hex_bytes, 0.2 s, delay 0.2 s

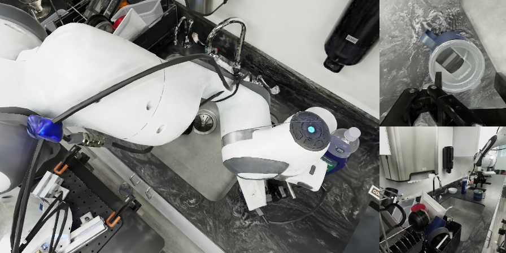R 199 747 217, 2 100 6, -29 -5 96, 69. Camera 899, 0 89 45, 100 0 0

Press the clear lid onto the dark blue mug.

7FC803803800800800378
